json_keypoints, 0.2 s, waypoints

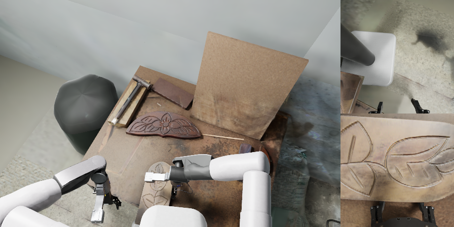R 309 -6 22, 0 0 -100, 99 -13 0, 70. L 192 289 85, -37 -3 -93, -9 100 0, 70. Camera 27 33 1292, 48 0 -88, 5 -100 2
{"right": {"points": [308.8, -5.7, 142.5, 264.0, -0.1, 22.5, 353.7, -11.5, 22.5]}, "left": {"points": [236.5, 293.2, 196.1, 188.1, 334.0, 84.6, 195.9, 244.0, 84.9]}}

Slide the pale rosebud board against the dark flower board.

{"right": {"points": [309.0, -7.6, 145.0, 264.5, -2.2, 24.8, 354.2, -13.2, 25.1]}, "left": {"points": [233.1, 284.5, 195.3, 185.2, 325.6, 83.7, 193.0, 235.5, 83.8]}}
